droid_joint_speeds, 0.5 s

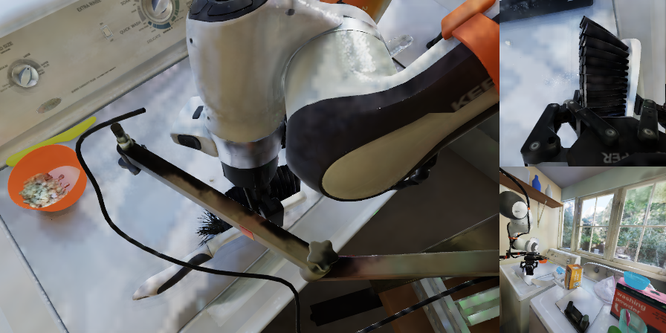R joints 22 28 42 -120 -17 135 -26, 505 -233 38, -3 15 -99, -17 97 15, 72. Camera 566 -62 533, -13 -44 -89, -96 28 0

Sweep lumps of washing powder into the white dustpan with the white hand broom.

[0.02, 0.03, -0.02, 0.00, -0.02, 0.02, 0.01, 0.62]
